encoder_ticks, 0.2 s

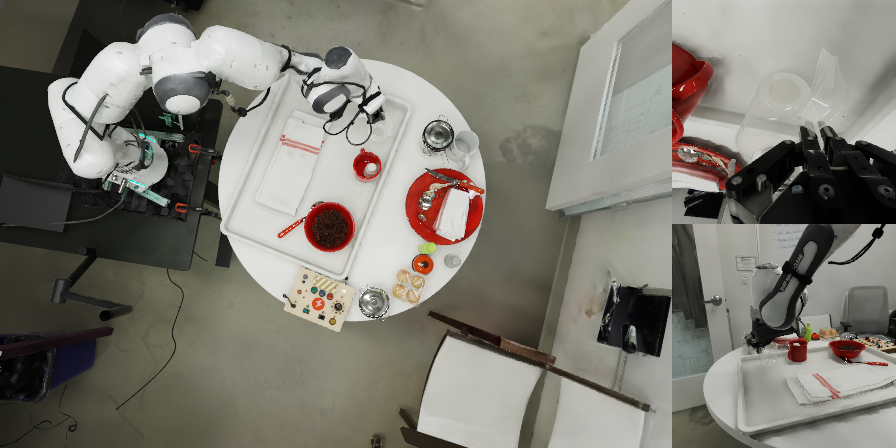R joints 30 51 -10 -90 -15 163 38, 740 273 77, 44 -4 -90, -2 100 -5, 6. Camera 675 -247 1351, -2 11 -99, 99 15 0
2387,2631,1932,1025,1873,3900,2478,6

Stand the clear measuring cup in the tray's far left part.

2392,2635,1928,1027,1870,3902,2480,0
